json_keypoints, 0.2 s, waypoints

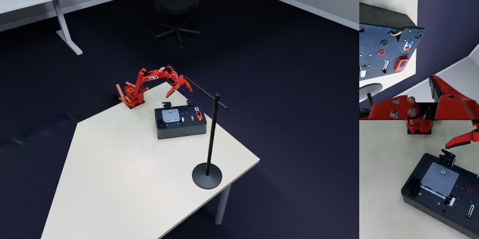R 276 172 178, 62 42 -66, -5 86 50, 117. Camera 1100 -510 1074, -56 42 -71, 61 80 0
{"arm": {"points": [201.1, 121.4, 256.8, 279.3, 112.6, 143.2, 272.1, 231.2, 211.9]}}

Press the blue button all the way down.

{"done": true}
